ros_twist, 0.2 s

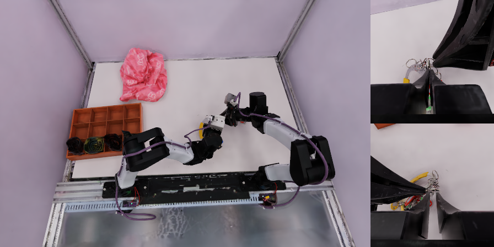R 282 -130 113, 31 87 -37, 94 -33 0, 14. L 263 -106 102, 93 -33 -15, -34 -94 -2, 2. Camera -177 47 947, 47 -2 -89, -5 -100 0

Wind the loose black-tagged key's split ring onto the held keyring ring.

right_twist: {linear: {x: 0.002, y: -0.001, z: 0.000}, angular: {x: 0.01, y: 0.02, z: 0.02}}
right_gripper: {position: 0.000}
left_twist: {linear: {x: -0.004, y: 0.001, z: 0.002}, angular: {x: 0.00, y: -0.01, z: 0.02}}
left_gripper: {position: 0.000}
